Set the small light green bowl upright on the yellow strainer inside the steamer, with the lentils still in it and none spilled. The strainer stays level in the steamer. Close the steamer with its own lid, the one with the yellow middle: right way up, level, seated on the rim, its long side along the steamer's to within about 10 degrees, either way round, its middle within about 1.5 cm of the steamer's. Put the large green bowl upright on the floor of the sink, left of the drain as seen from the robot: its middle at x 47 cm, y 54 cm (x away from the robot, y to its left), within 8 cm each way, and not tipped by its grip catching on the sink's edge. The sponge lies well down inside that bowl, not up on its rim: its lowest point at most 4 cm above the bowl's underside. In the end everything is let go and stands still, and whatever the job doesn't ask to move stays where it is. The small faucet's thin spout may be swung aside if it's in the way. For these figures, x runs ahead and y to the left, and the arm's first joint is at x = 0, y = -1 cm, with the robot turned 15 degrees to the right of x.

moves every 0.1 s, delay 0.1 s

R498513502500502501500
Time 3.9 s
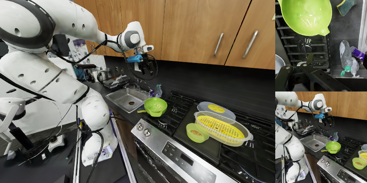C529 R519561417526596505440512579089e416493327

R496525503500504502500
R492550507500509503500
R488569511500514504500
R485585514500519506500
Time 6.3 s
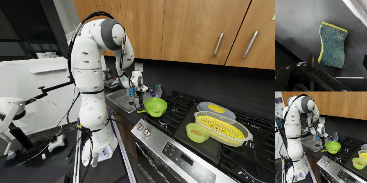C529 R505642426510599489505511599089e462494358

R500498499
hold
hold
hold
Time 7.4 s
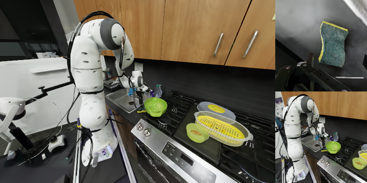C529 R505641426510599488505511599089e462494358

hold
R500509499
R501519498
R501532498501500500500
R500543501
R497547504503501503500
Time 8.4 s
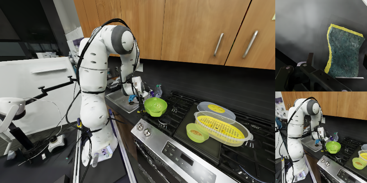C529 R507654421513598488506511599089e471498362

R500507512
R499506511
R499507510
R498508508
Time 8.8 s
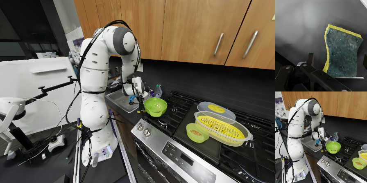C529 R507655423513599489505510599089e472499363

R499507506
R499506503
R500503502
hold
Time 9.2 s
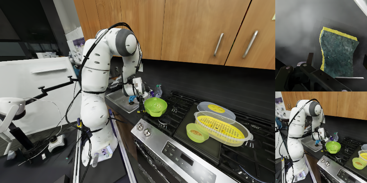C529 R506657425511599490505510599089e474501364

hold
R500497499
R500497499
R500497499
R500497499
R500497499
R500497499
R500497499
R500497499500500499460
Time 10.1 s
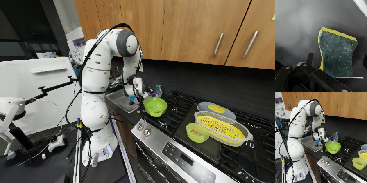C529 R506657425511599490505510599089e475501365

R500497498500500499460
R499498498500500499460
R499499498500500500460
R498499497499500500460
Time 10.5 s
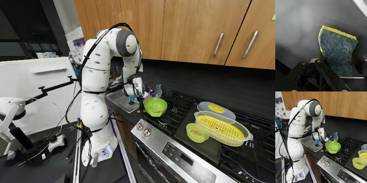C529 R507657425511599490505509599051e474501365

R498500497499500500460
R498500497499500500463
R499500498500500500463
R498490500499502499463
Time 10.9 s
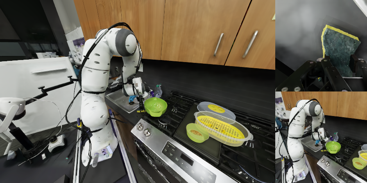C529 R506656425512599490505509599037e473500364

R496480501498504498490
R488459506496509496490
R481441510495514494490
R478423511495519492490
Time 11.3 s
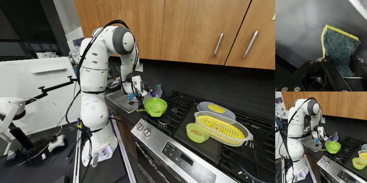C529 R505651425513598487511512599034e468498363

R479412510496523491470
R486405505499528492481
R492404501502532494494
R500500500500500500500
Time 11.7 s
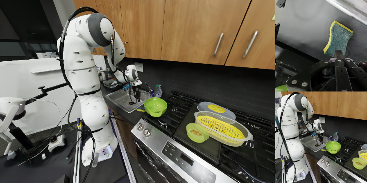C529 R499626427517596479536514592000e449491355

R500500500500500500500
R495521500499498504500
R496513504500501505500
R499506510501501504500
